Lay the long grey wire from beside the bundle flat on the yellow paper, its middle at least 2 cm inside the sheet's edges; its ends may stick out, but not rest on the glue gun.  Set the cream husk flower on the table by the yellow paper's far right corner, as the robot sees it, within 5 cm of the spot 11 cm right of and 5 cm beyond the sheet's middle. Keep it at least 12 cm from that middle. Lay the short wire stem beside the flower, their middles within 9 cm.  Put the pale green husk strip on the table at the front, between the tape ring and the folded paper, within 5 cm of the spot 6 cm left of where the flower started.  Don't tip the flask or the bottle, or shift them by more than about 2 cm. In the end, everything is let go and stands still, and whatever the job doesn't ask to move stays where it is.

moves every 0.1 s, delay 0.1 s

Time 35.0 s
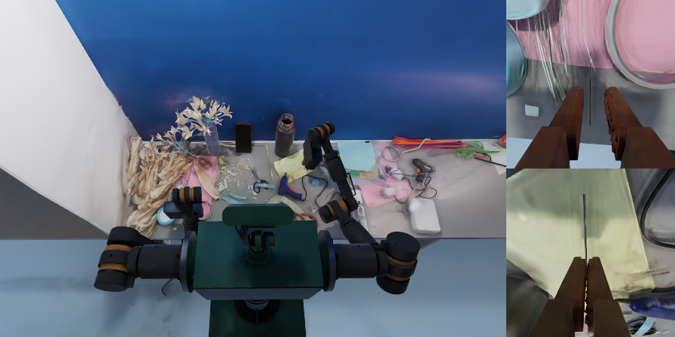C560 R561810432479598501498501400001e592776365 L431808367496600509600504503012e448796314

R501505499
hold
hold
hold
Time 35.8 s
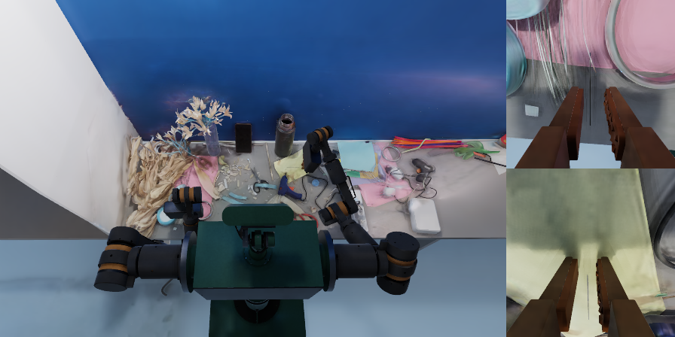C560 R562815432479598501497500400010e592778364 L431808367496600508600504503012e448796314

hold
hold
hold
R500494500
R500488500
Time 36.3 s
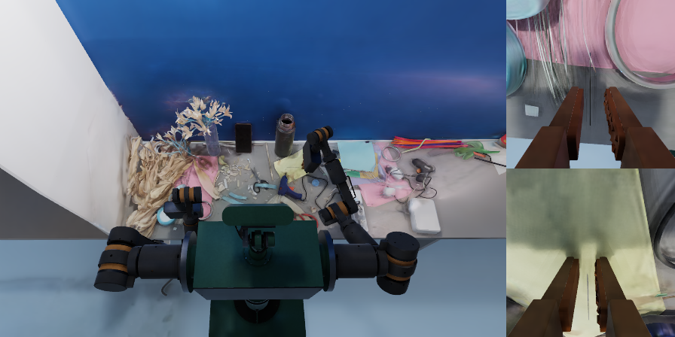C560 R562814432480598500498500400010e592778364 L431808367496600508600504503012e448796314

R499486501
R499487497500500500537
R500489493500500500537
R500489492500500501528
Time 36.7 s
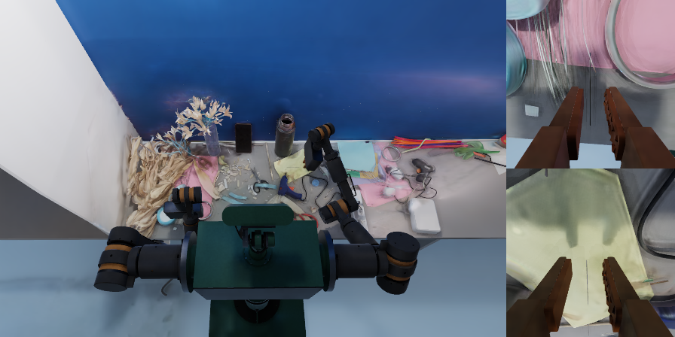C560 R563809431481598501497500400025e592777365 L431808367496600508600504503012e448796314

R500489492500500501516
R500490492500500500505
R499489492
R499489492
